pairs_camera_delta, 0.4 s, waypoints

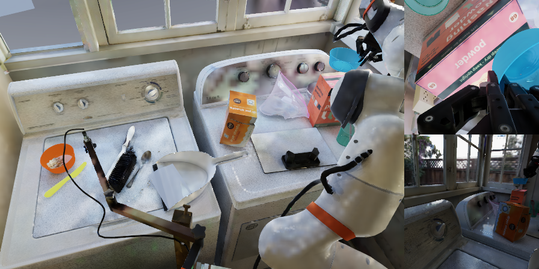R 581 -266 1022, -7 42 91, -83 -53 18, 4. Camera 869, 2 -68 -73

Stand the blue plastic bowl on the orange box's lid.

position x=+34 y=+15 z=+18 rotation rx=-0.1 ry=+2.7 rz=+2.8 grip=-3
